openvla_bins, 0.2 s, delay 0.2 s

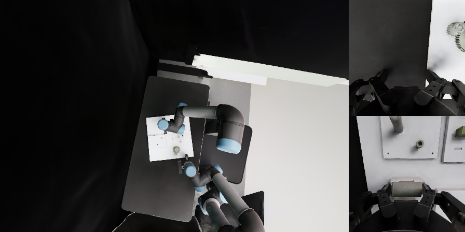R -82 92 1261, -1 12 99, 11 99 -12, 64. L 108 406 1238, 0 14 99, -12 -98 14, 85. Camera 1293, 0 -15 -99

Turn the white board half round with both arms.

128 128 128 128 128 128 72 127 129 122 128 128 128 255
